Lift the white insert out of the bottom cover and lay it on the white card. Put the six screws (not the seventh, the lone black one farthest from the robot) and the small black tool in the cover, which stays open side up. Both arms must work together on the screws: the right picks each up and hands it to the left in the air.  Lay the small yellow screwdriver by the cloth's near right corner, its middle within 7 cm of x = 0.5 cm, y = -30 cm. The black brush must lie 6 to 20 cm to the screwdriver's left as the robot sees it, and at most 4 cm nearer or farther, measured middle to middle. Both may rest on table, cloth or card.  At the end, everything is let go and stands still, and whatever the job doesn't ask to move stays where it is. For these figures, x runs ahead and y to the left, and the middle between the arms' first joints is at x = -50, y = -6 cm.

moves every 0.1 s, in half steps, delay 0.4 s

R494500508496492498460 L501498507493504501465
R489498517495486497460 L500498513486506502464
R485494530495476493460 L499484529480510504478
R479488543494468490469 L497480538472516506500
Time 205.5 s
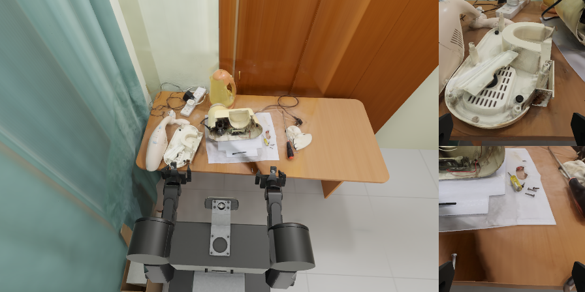C557 R563780395505539592600498495100e568774275 L448776401504535594600500496099e431774281

R477494547489466490484 L497476543471516508500
R481496544489466490495 L498482544471516508500
R481496544489466490500 L506490538469518505500
R484498541487466489500 L499494538467518508500
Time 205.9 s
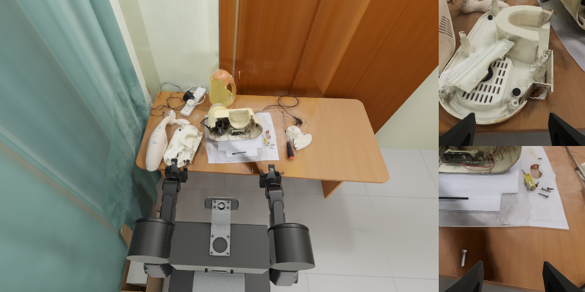C557 R560780397494544590600495509044e573773278 L448777403508549587600500490062e429774287

R481498542489466490500 L497492538467516508500
R484498541489468490500 L498492539467516508500
R484502541487468489500 L498494539467516508500
R484500541487468489500 L498496537465516507500
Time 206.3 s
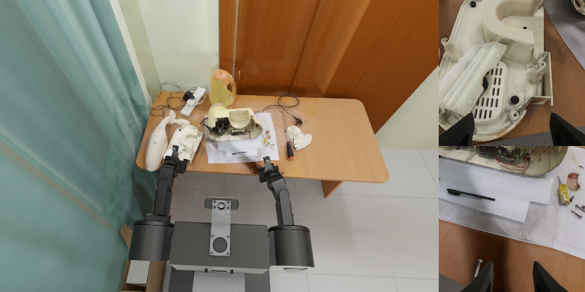C557 R554779404475552582593491534033e584770290 L449774409515568571598501478063e423771304

R486500542487468489500 L493498537465516507500e457436588
R487500540487468489500 L491498536465516507500e443420588
R489502541485468490500 L468504529466518514500
R490502542485468490500 L461504525467520513500
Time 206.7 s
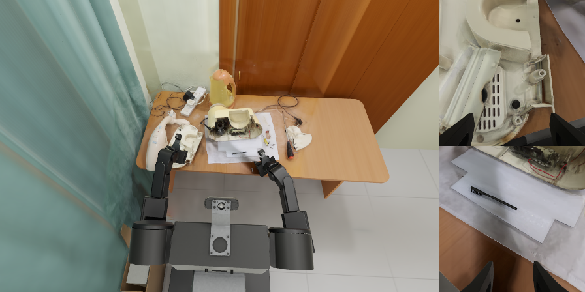C557 R549779410460561569581489558033e592764305 L449772416519584551594499467063e418763322

R491500545487470489500 L430514510471522519500e413382555
R491502540487472491500 L406518501477522520500e424398532
R497504528489484495500 L426518492484512514500
R492504530489484495500 L462516497492500507500
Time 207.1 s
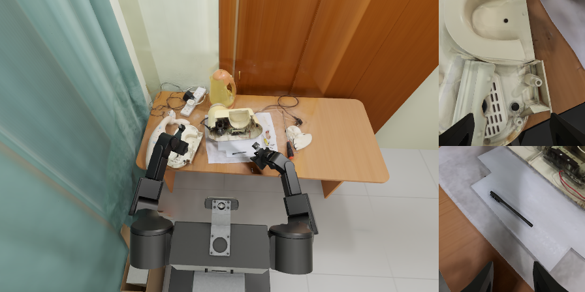C557 R543778416448569551562489578033e595755321 L450770422523593527588492453063e409749338

R477504529486472493500 L496506498
R469500545486468493500 L504504497e482464509
R471492550489472495500 L503502499e477456511
R488504530488486496500 L483500498498500508500
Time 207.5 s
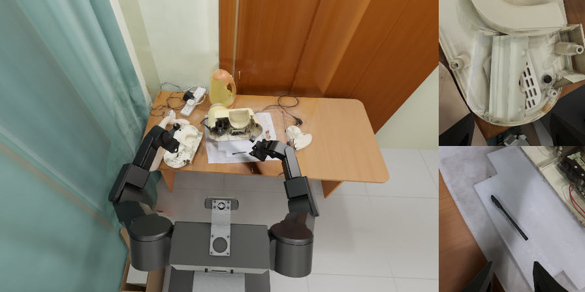C557 R542778422445576536546491588033e595744336 L438772422516598513582494444063e396732345

R496522513490496497500 L488496501
R498528504494498499500 Le483466507
R495526502494498499500 L505502498e481456511
R491510509498496499500 L490502497
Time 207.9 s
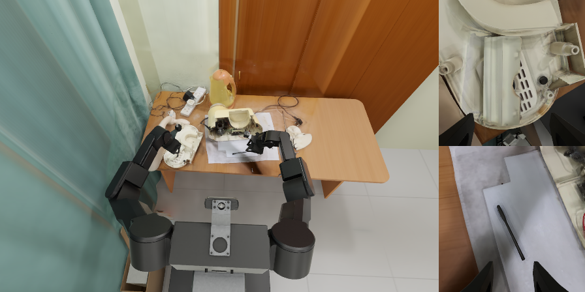C557 R537777428443580519525495597033e589732351 L439773422516598511581493442063e395728346

R489502513
R493506510498498499500 L509502495
R492512507e487468522 L508502497e488462510
R494506508498498499500e488470521 Le488456512
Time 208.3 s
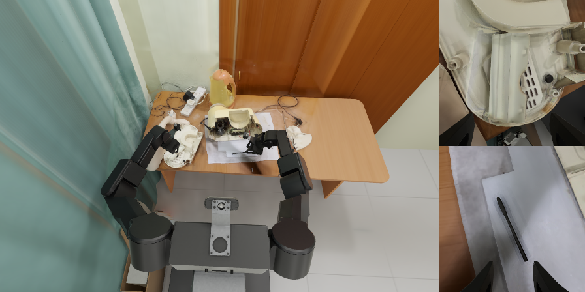C557 R537783428444582514523499597033e587728355 L437772423515598512582494444063e393724347

R504500506 L486496502502502505500
R498492508 L496500500
R493492505 L503504499
R493492505 L504504497
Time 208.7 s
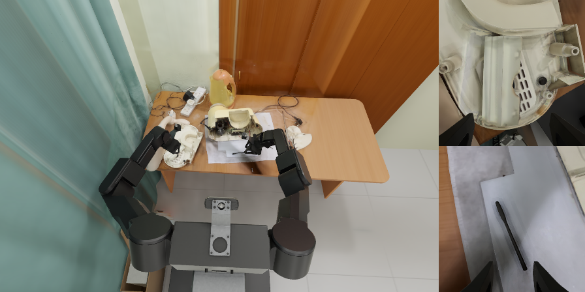C557 R536786429444582512520500598033e585724358 L439773422517598511582492443063e392721348

R493492505 L502504496
R495492506
R495492506
R498494504 L499496502
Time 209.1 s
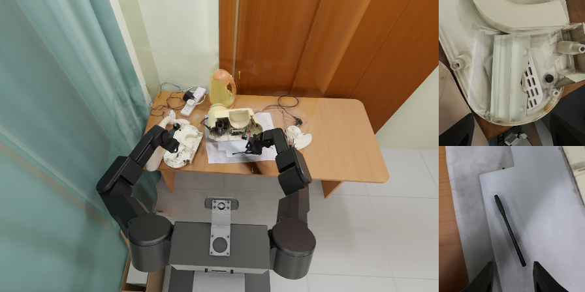C557 R537786429445583511520500598033e584723359 L438772423516598512582493443063e391718348

L501496503
hold
hold
hold
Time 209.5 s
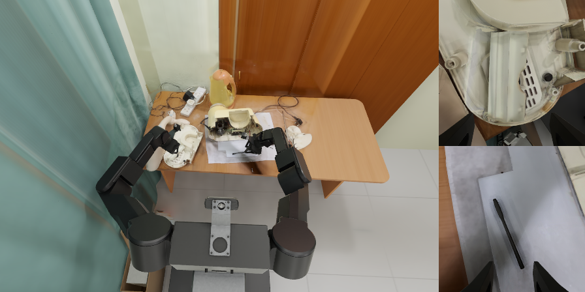C557 R536785430445583511520500598033e584722360 L438773422516598511582493443063e390718348

hold
R494510499500500500490 L500510500504502500500
R487516500500498500490 L499522502506504501500
R471528499498494499495 L496540496508506502500
R461534498497492496500 L489558495513508502500
R472518502498496495500 L487552487503504504500e494504490
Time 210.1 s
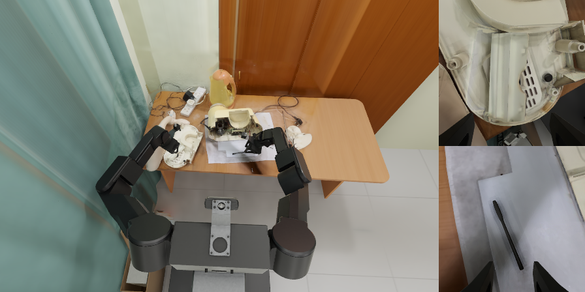C557 R536785430444582512520500598031e583722360 L438772423517598512582493443063e390718348

R484520501499496497500 L486546484498500504500e497502496
R490526502 L489536495
R496524500497498492500 L487526498
R492518498 L486532497
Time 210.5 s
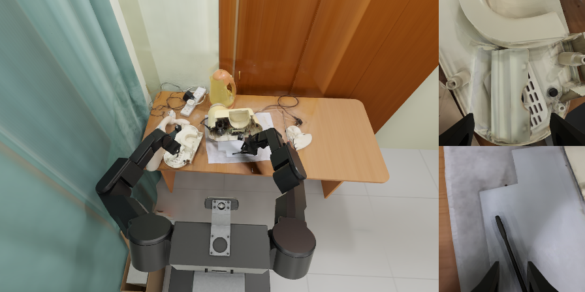C557 R529789430443581510517500599023e578721363 L439777424519596521578498438063e390719347

R502516501 L489536495
R508520502 L493538492
R506514501 L496532489
R505512498499502493500 L497530492
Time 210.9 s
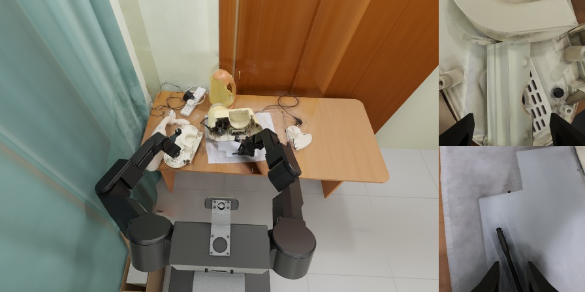C557 R526793430442581509515500599023e572719365 L439781424519596522578498438063e390719347

R507510495 L499532493
R507510495e500500500 L500536491
R511514492e497500501 L504538491
R523520489497496492500 L508530493
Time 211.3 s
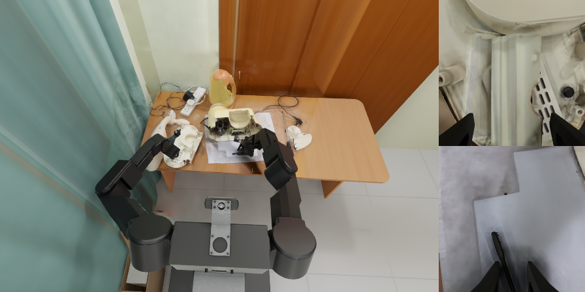C557 R526794431443581509515500599023e569716367 L437783423519596522579499439063e390720347

R513508497 L510524494
R512508499e501502498 L510520494
R508508497e504506497 L510520494
R502506496497506505500 L510520494
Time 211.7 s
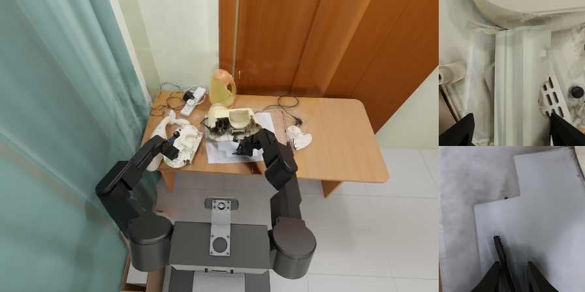C557 R525794431442581509515499599024e568716367 L436786423518596522579499439063e390720347

R509512491 L511520492
R503506495 L510514494
R503506495 L504506497
R502506496
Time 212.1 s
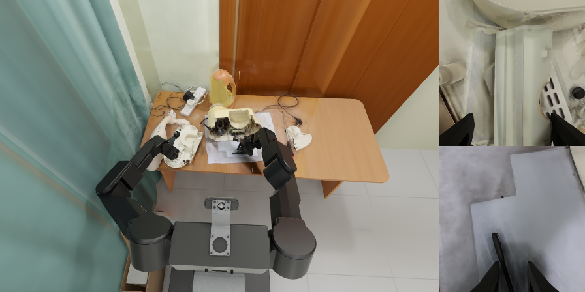C557 R526794432443581510515499599024e568716367 L436787423518596522579499439063e390720347

R502506496
R502506496
R502506496
R502506496
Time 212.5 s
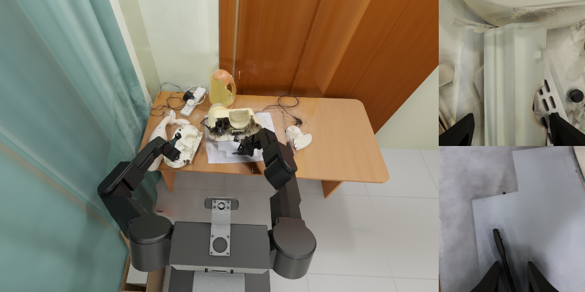C557 R526794431443581509515499599024e568716367 L437789423518596521579499439063e391722347

R502506496
R502506496498502499495 L500500500500502500495
R502506496498502499495 L500500500500502500495
R500506496499500502490 L499500502500500500490
R499506497499500502490 L499500502500500500490
R500506500500502500492 L500498500500500500490
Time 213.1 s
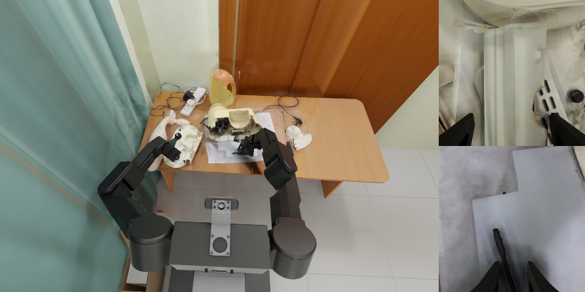C557 R526794431443582509515499599023e568716367 L437789422518596521579499438062e391722347

R500506500501502498494e504508496 L500498500500500500490
R498506499501500498495 L500498500500502500490
R499506497500500500495 L502498501500500500490
R499506497 L499498502500500500495
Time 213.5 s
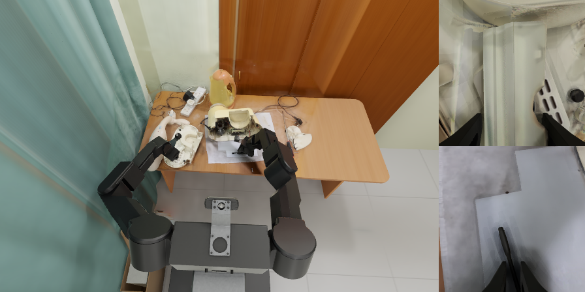C557 R526794431442581508515500599011e568716367 L437789422518596520579498438048e391722347

R497506496 L500500500500500500495
R497506496 L500500500500500500495
R497492496500500500505 L500494500500500500505
R499478497 L499486502
